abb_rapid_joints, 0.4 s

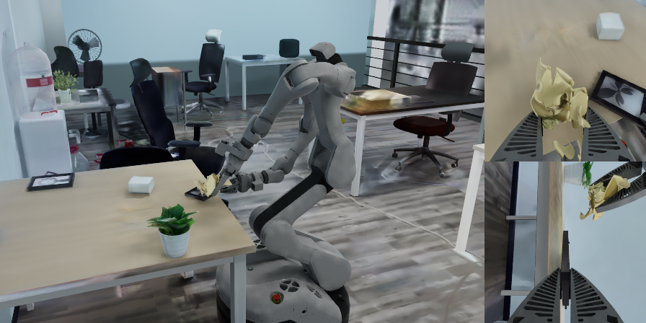R joints -104 -14 -16 -88 -83 -6 -38, 292 -139 7, 98 21 0, 0 0 100, 15. L joints -43 37 144 -128 -130 -7 42, 368 59 98, 51 -20 -84, -34 -94 2, 81. Base. Camera 832 1706 846, -32 -88 -34, -94 34 0
T_ROB_R: MoveAbsJ [-103.5,-13.6,-15.8,-88.0,-83.0,-5.6,-38.0], vmax, fine, tool0;
T_ROB_R: g_MoveTo 15.3;
T_ROB_L: MoveAbsJ [-42.9,37.1,144.5,-128.4,-130.4,-7.2,42.1], vmax, fine, tool0;
T_ROB_L: g_MoveTo 80.5;
Set_base [0.0,0.0,0.0];

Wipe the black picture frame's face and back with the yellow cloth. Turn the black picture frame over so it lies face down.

T_ROB_R: g_MoveTo 0.0;
T_ROB_L: MoveAbsJ [-40.2,31.4,141.6,-124.7,-129.5,-6.2,40.3], vmax, fine, tool0;
T_ROB_L: g_MoveTo 76.6;
Set_base [-0.2,0.0,0.0];
